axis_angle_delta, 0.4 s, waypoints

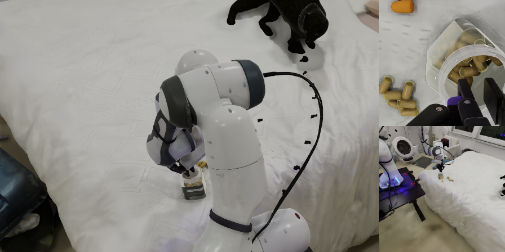R 541 -106 106, 3 -20 -98, -31 93 -20, 17. Camera -607 420 1454, 67 -31 -68, -42 -91 0

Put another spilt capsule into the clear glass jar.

position: 2.5 -3.5 5.0; rotation: 0.30 0.21 0.93 8.2; gripper: 2.7
